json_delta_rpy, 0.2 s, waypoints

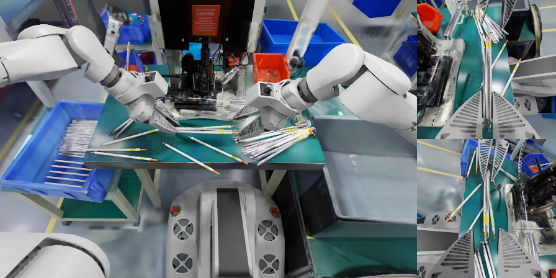R 464 -12 120, 25 51 -82, 96 0 29, 50. L 483 185 93, 7 -50 -86, -100 0 -8, 18. Camera 23 76 660, 59 0 -81, 0 -100 0

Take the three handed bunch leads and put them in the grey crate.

{"right": {"position": {"x": 6.4, "y": 34.9, "z": 5.7}, "rotation": {"roll": 0.5, "pitch": 4.1, "yaw": 0.1}}, "left": {"position": {"x": -2.0, "y": -7.2, "z": -0.3}, "rotation": {"roll": -0.1, "pitch": 0.1, "yaw": -0.1}, "grip": 0.00}}
